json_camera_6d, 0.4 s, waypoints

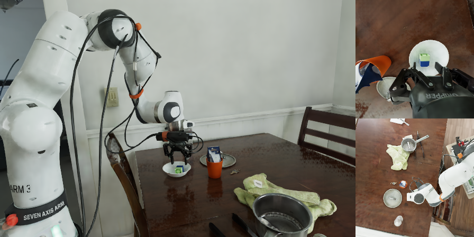R 7 215 1051, 10 97 21, -94 2 33, 63. Camera 493, -5 -97 -22
{"arm": {"position": [0.007, 0.215, 1.051], "rotation": [-0.318, 0.227, -0.921, -0.943, 0.023, 0.331], "gripper": 0.063}}

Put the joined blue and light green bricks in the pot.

{"arm": {"position": [0.008, 0.242, 1.050], "rotation": [-0.296, 0.222, -0.929, -0.950, 0.036, 0.311], "gripper": 0.064}}
